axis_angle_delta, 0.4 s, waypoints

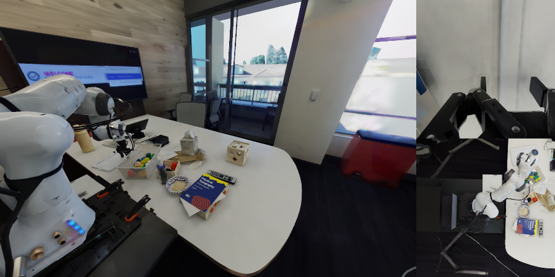R 469 534 31, -1 -1 -100, -16 99 0, 61. Camera -6 -540 655, 78 45 -44, 49 -87 -1

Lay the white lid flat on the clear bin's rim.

position: 0.4 0.5 -1.3; rotation: 0.46 -0.36 0.81 0.6; gripper: 6.0
